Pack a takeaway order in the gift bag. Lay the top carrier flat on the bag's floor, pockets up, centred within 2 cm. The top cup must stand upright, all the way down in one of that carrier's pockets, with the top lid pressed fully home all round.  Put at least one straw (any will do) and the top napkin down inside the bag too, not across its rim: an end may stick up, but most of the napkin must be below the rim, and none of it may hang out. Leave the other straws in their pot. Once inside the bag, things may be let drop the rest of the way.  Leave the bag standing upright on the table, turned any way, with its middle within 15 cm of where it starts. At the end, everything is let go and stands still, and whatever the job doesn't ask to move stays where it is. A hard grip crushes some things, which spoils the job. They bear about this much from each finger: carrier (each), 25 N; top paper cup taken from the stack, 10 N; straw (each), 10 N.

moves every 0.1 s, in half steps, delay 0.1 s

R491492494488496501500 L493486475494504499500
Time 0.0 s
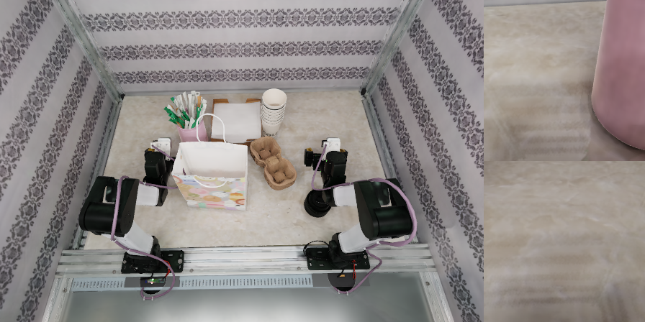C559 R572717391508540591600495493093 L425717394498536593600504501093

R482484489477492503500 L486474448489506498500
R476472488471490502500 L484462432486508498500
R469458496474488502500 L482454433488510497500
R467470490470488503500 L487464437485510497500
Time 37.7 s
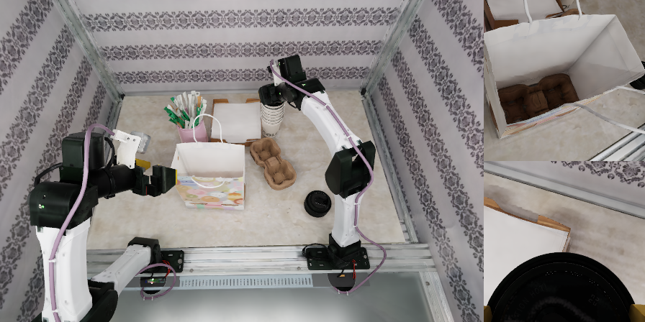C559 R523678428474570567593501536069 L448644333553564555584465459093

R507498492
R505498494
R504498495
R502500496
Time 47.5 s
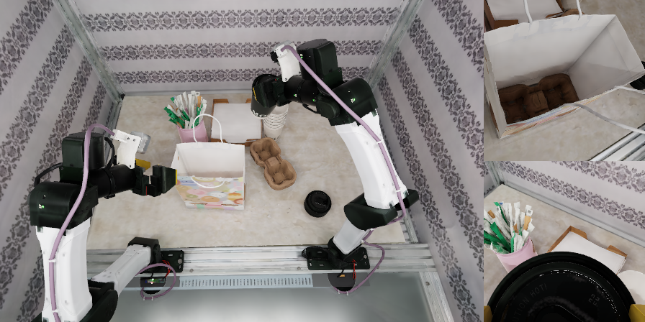C559 R513625383448552568581505558069 L447644333553564555584465459093

R473520428493472490500
R474518427494472492500
R471518422493470490500
R466522415492466489500
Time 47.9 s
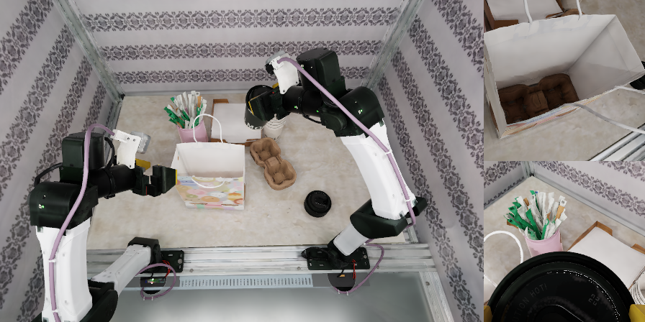C559 R509624372440552560573506568069 L447644333553564555584465459093

R451528419492464486500
R443534425494466482500
R443534438495468481500
R435538454497470480500
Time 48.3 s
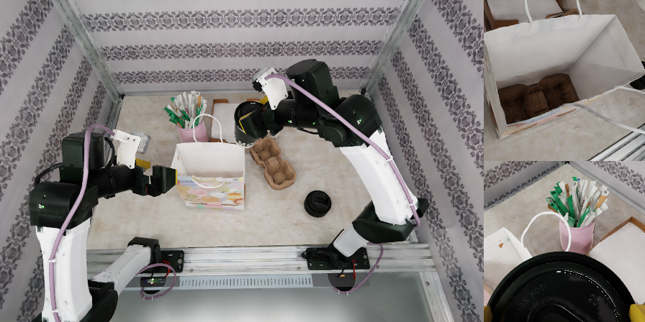C559 R502625361433555550563506578069 L447644333553564555584465459093

R425546474496472478500
R414560483496470475500
R419582489496466475500
R427594490497462477500
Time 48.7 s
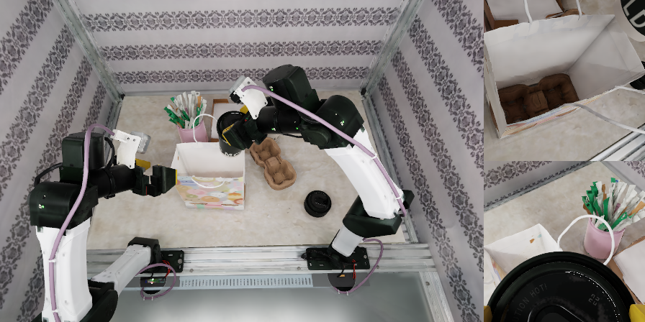C559 R490627354429558539549502587069 L447644333553564555584465459093

R450574493499470483500
R458574497500470487500
R464580502503468490500
R471576502501472492500
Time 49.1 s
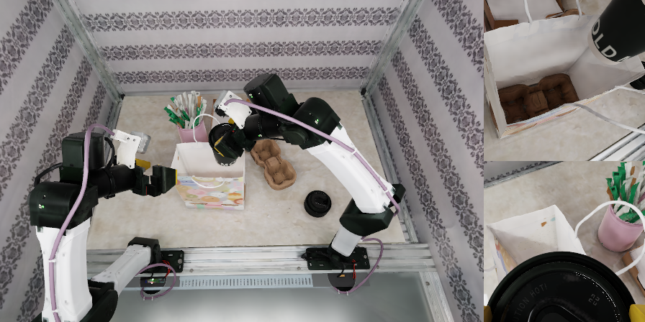C559 R484639353430565529539501592069 L447644333553564555584465459093

R482568499502474496500
R487552502506476501500
R493536500506480501500
R491538502505484504500
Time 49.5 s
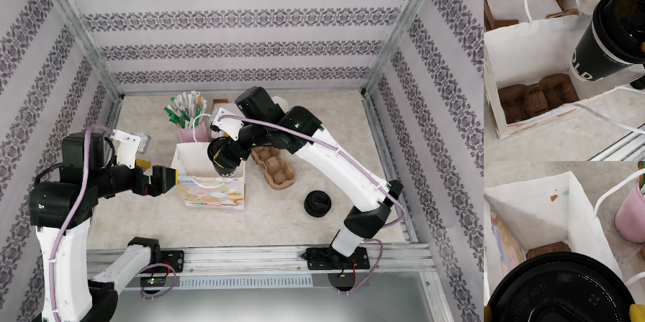C559 R482652353432570520529501596069 L447644333553564555584465459093

R491540502505486504500
R496544501503488500500
R497534500503488500500
R499526498501490502500
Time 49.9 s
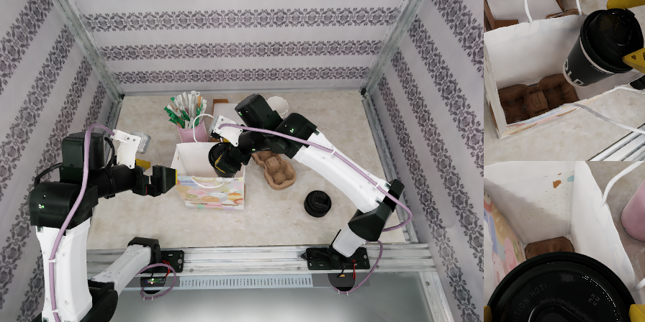C559 R482659353431570518526501597069 L447644333553564555584465459093

R502526496500490500500
R504522495500492500500
R504522495500492500500
R505522494499492498500
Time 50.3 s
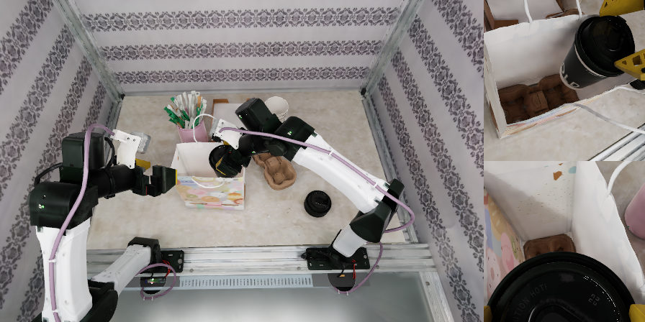C559 R482663353431571517524501597069 L447644333553564555584465459093

R505520494499494498500
R504520495499494498500
R504518495499494498500
R504512495499494498500
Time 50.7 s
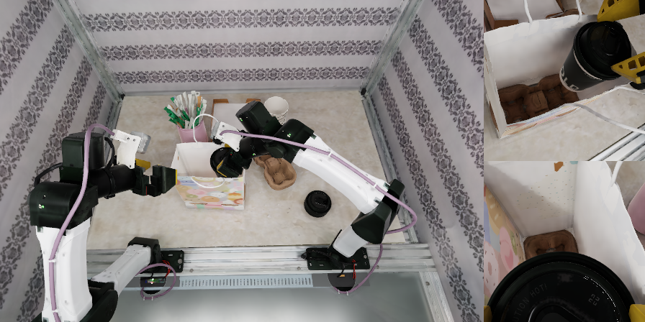C559 R482665353431571516524502597069 L447644333553564555584465459093

R504508495500494500500
R504508495500494500500
R504508495499494498500
R504508495499494498500
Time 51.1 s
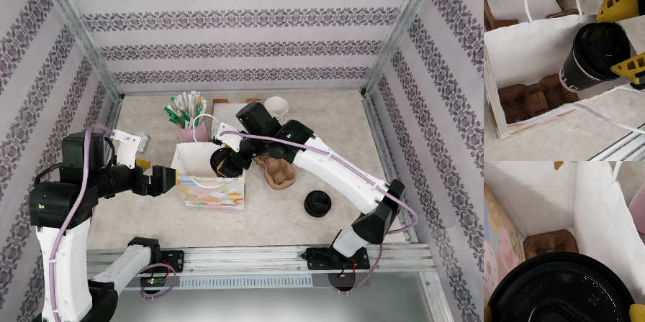C559 R482666353431571516524501597069 L447644333553564555584465459093

R502508496500494497500
R502508496
R502506496
R503506498
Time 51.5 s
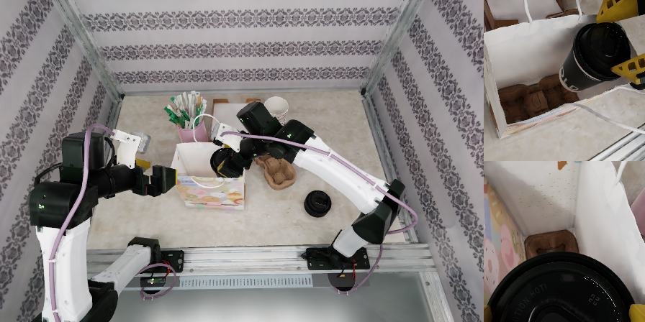C559 R482666353431571515522501598069 L447644333553564555584465459093

R503508498
R503508498
R503506498
R502504499
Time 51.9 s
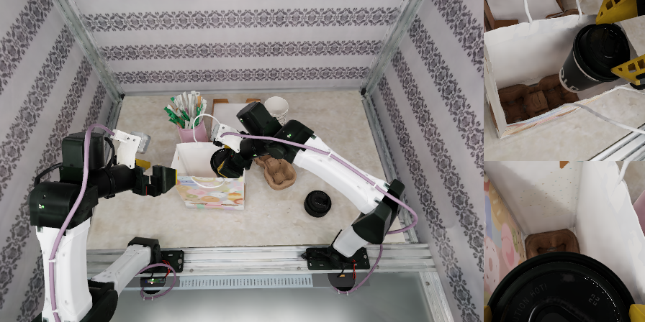C559 R482666353431571514521501598069 L447644333553564555584465459093

hold
hold
hold
hold
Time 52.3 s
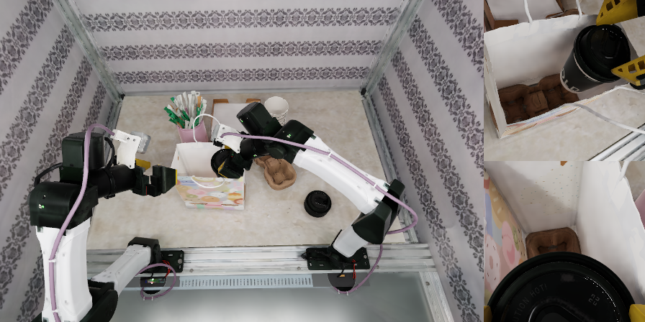C559 R483666352431571514521501598069 L447644333553564555584465459093

hold
hold
R498500501500500500514
R498500501500500500511
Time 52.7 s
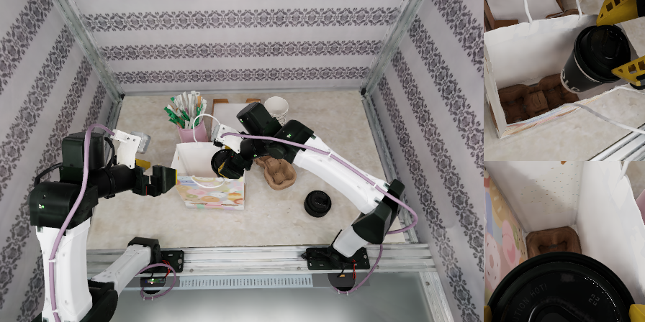C559 R483667352431572514521501598069 L447644333553564555584465459093

R498500501500500500506
hold
hold
hold
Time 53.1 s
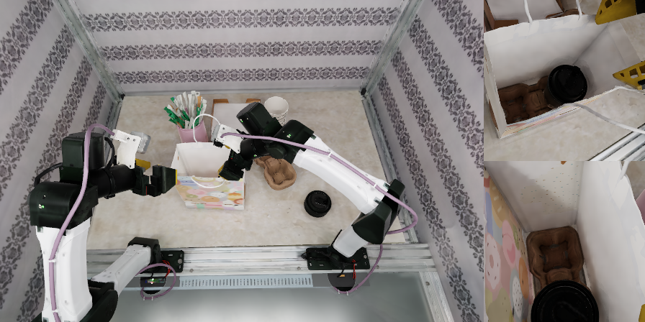C559 R483667352431572514521501598081 L447644333553564555584465459093

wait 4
R524486512500504500495
R550474522503508500495
R570460532504510499492
R557456519507506502492
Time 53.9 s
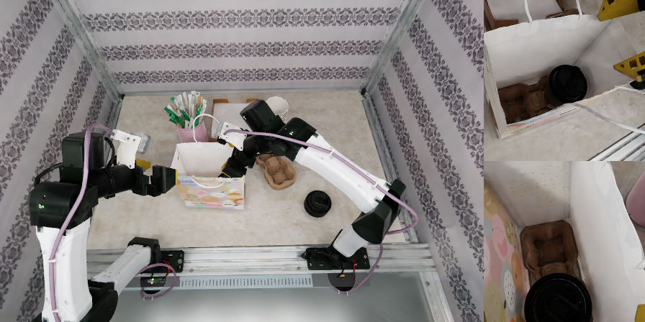C559 R487667356433573516525502597075 L447644333553564555584465459093

R555446516510504507492
R559448518512506509492
R563448527513508510492
R566466540514510515492
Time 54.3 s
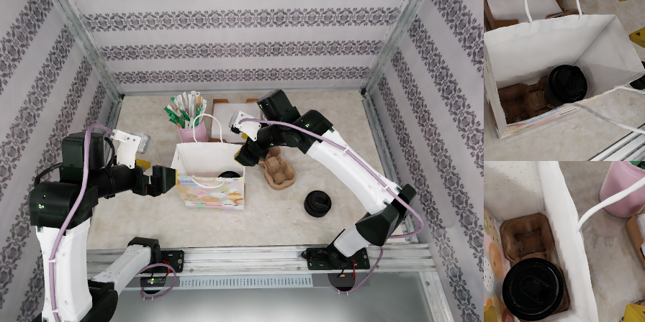C559 R496662361434572522531499595063 L447644333553564555584465459093

R561484541515508516492
R551500537515504516492
R537520539515504516492
R530528543517502519492
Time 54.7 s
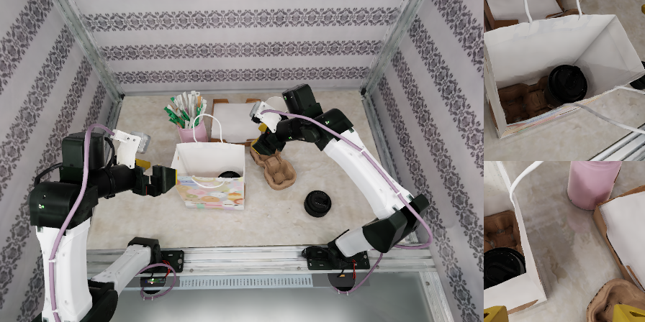C559 R507662368433568530539498592053 L447644333553564555584465459093

R534534547519504521492
R522514539519502518492
R519508538522502519492
R522510539523502520492
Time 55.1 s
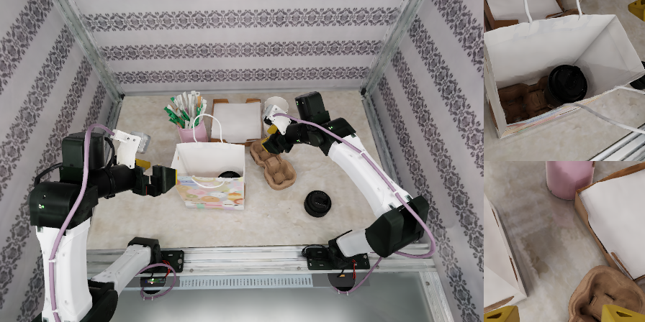C559 R514672375432564535545499589040 L447644333553564555584465459093

R533528543520504520492
R529520538518504517494
R525516539521502517500
R523518540521502517500
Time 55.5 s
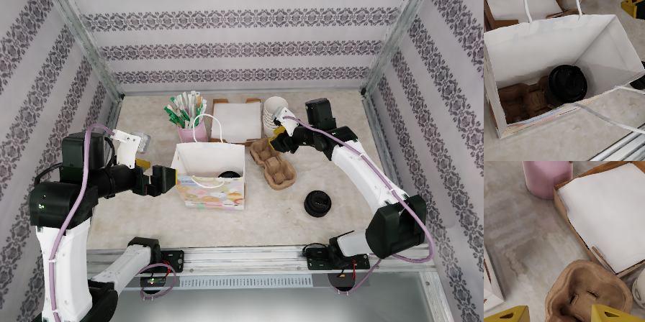C559 R520680381430559540550500587031 L447644333553564555584465459093

R534534547519504518500
R526528538517502515500
R524534542517502515500
R526542543514504515500
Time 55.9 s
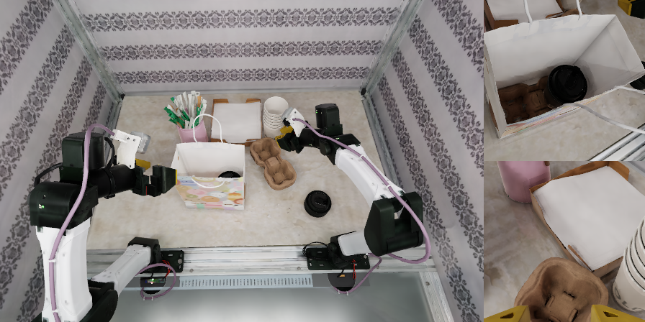C559 R526685387429552547554499584031 L447644333553564555584465459093

R535556549512506516500
R527544539510506513500
R524540542514506515500
R522540546515506516500
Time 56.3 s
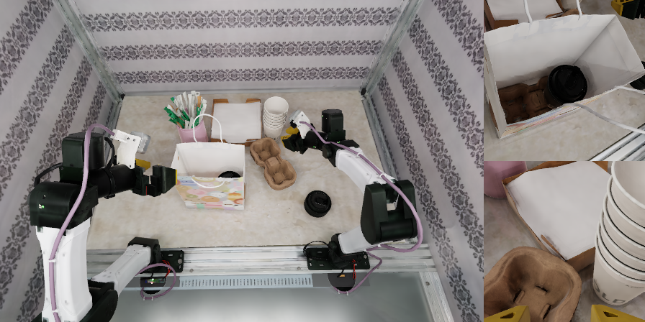C559 R532694393429548552558499581031 L447644333553564555584465459093

R530554550513508518500
R522542536511506514500
R514538535514504515500
R507540540518504517500
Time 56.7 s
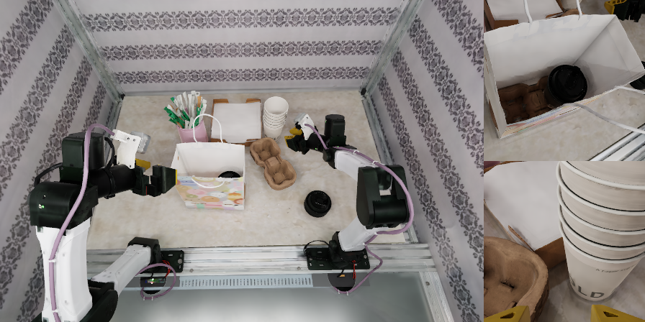C559 R537703399429542557562500578031 L447644333553564555584465459093

R509552541515506516500
R506568538512508516500
R501560537515506516500
R498546534514506515500
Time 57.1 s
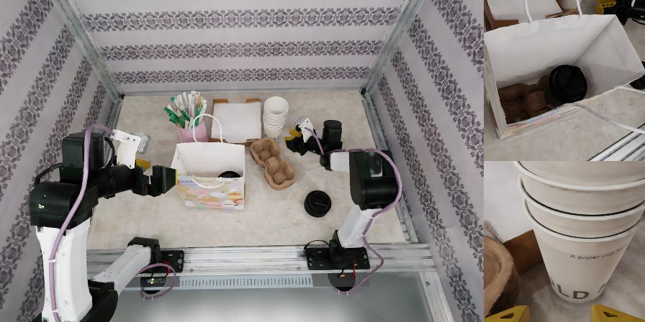C559 R538714405429537560565501576031 L447644333553564555584465459093

R491542532511504512500
R486534531510504510500
R487522525509504508500
R481512532508504507500
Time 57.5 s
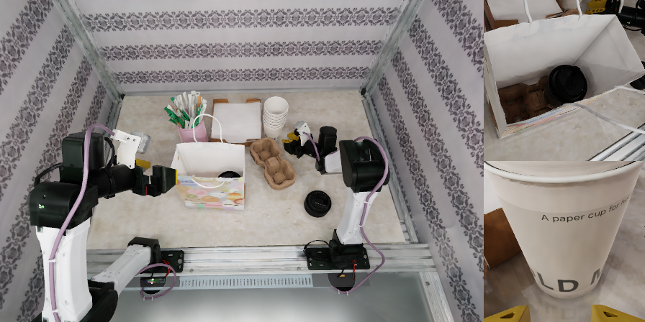C559 R538723409429533562566503575031 L447644333553564555584465459093

R473500533508502504500
R473498531508502501500
R479502526
R485508524
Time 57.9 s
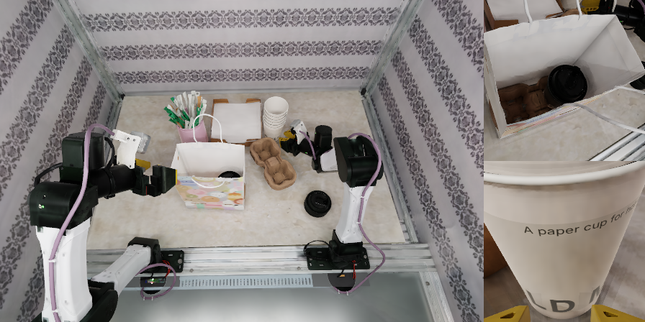C559 R535725413428531562566503575031 L447644333553564555584465459093

R489508521
R489506521
R487504520
R489504521
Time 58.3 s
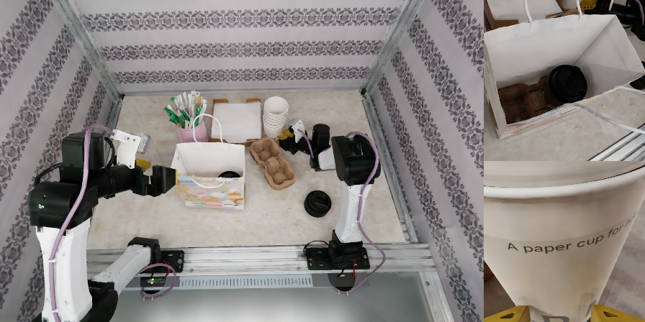C559 R534726415428531563566502575031 L447644333553564555584465459093

R489506521
R490508520
R489510518
R491512512
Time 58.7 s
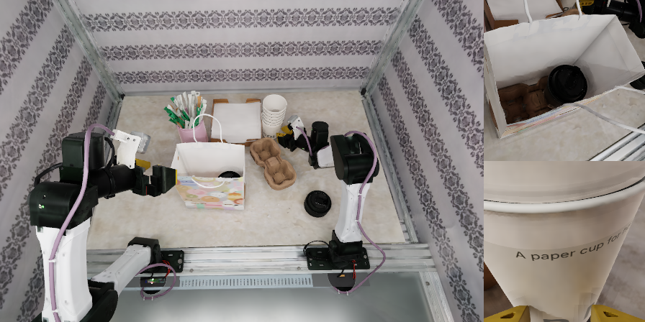C559 R533724418428529563566500575031 L447644333553564555584465459093

R492516506
R492518503494502502500
R495516504494502502500
R494516502
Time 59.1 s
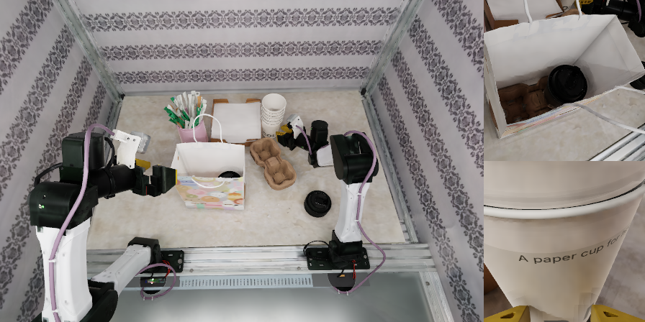C559 R533724419428529564566500575031 L447644333553564555584465459093

R494516502
R494514502
R497508502
hold
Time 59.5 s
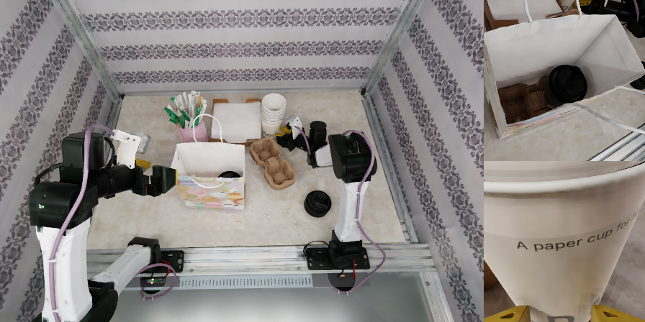C559 R532726419428530563567503575031 L447644333553564555584465459093

R502496503
hold
hold
hold
R511488484500500497500 L489512526510508503460
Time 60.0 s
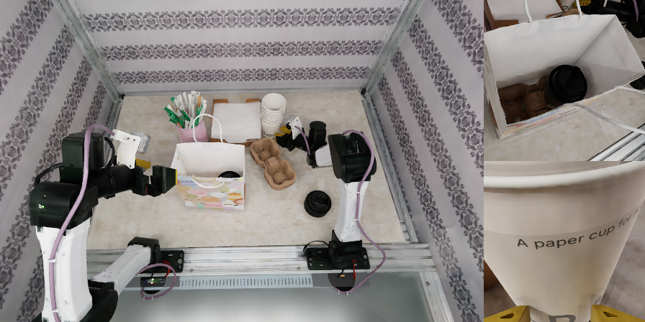C559 R532727419429530563567503574031 L447644333553564555584465459093

R519478468498498497500 L478522550519514505460
R526472455495496496500 L474530565525522506460
R522460443494492489500 L479526571530532507467
R521448441496488485500 L483522576536536508477
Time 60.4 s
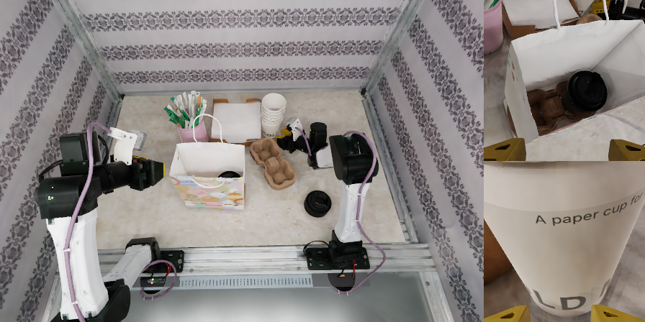C559 R533726416429533562567505574031 L442649340551563558586469459035

R514452436495484481500 L481522580537534509493
R508460431492480476500 L479520581540534510500
R504468426488478474500 L475516582543532510500
R503472425487478472500 L473516583543530510500
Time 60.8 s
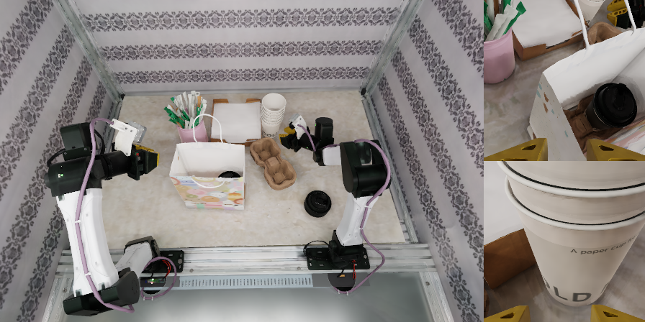C559 R535718411430540559564500577031 L437654351555558560581479446021

R498466431488476471500 L471518585544530512500
R495460441493476470500 L471518585544530512500
R494454449497476470500 L470518583544528512500
R485460451497476470500 L475520582542526508500
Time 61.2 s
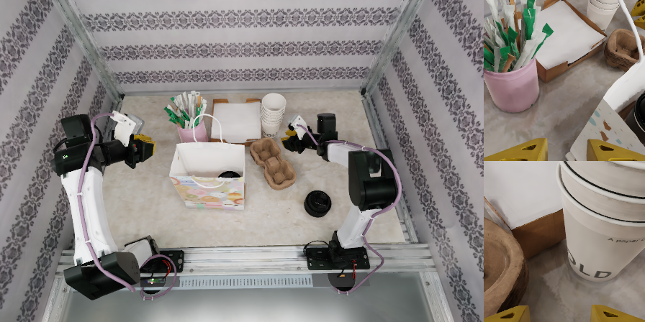C559 R535714404431551551558497581031 L432660363558553561576489436021

R480466455499474468500 L476526581539524508500
R481470459499476468500 L478530580533522507500
R479472463500476467500 L482534579532520506500
R477472467499474466500 L485536579531520504500
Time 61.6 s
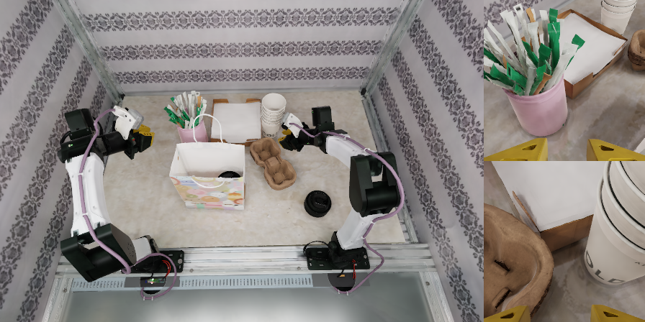C559 R532709401434562543547490588031 L427666377562546563570504428021

R477474470500474467500 L489538574530520503500
R477480473500474467500 L493546570523520500500
R478498471496476465500 L500554566517520499500
R477508473492476463500 L503560560510518497500
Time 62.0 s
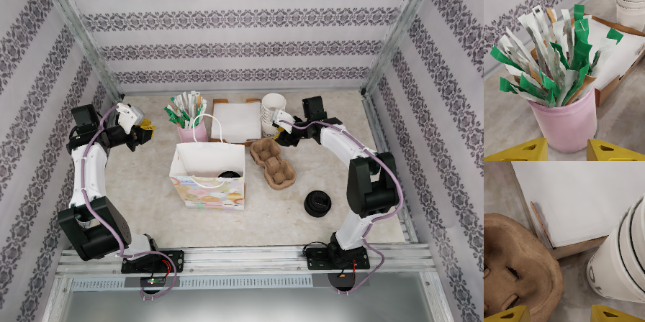C559 R526703400440570538535480592031 L423673389565541563565513425021

R471514475490472460500 L506542538508514497500
R468516471488468454500 L512520519506512498500
R467514470490466450500 L518500504508512497500
R469512466487466447500 L517500499505510496500
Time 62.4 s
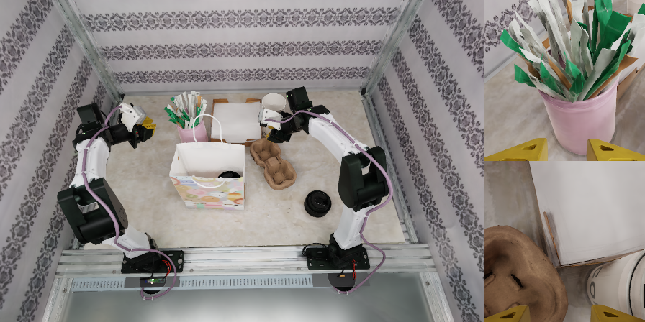C559 R519701401449580531519475595031 L421680395567540563563514424021

R472514463486466445500 L517502499502510496500
R476514465486466445500 L517502499502508496500
R476518465484468449500 L514504499502508496500
R477518467484472452500 L509504498
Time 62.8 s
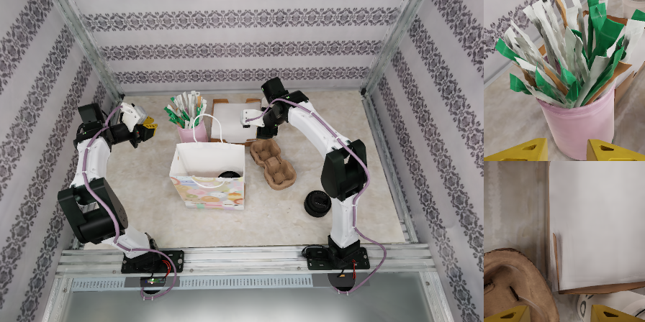C559 R509699402463590525498472596031 L423679395569539561561516422021

R473524475483480465500 L503508498
R471528482483488475500 L502506499
R471538492481500492500 L500506500
R468542504481508502500 L500504500
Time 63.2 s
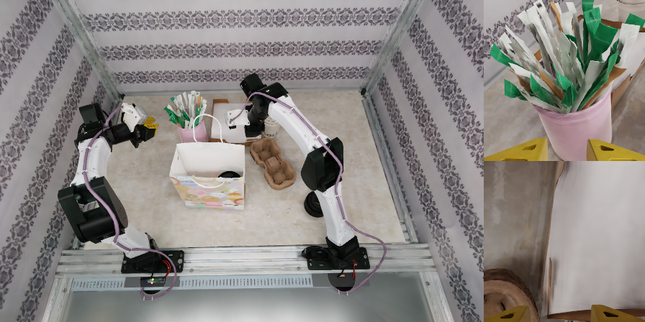C559 R499700404472594522486474595031 L424679395570538560559516421021

R484536495482508503500
R480534497481512512500
R476530498482514519500
R469532506484516525500
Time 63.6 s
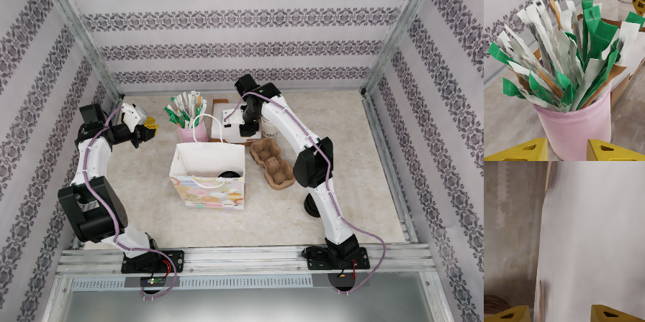C559 R496704406472594520490476597031 L424680395570538560559515421021

R473532508486514521500
R478534504485512519500
R483538501485510517500
R486540498484510515500
